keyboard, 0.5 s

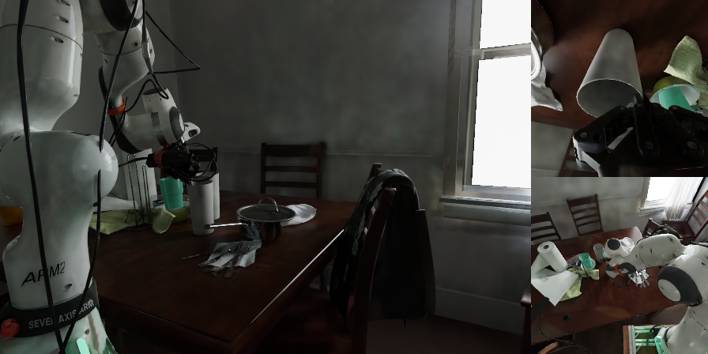R -278 255 1190, 11 90 43, -99 5 14, 5. Camera 430, -1 20 98, 100 5 0

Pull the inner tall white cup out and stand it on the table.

> z30
